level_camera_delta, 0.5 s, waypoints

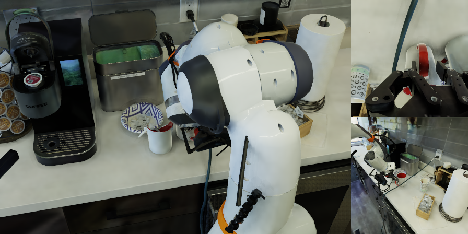R 61 884 946, -17 83 53, -95 0 -31, 43. Camera 974, 0 66 75, 100 0 0

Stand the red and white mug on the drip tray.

R496512516500501500501
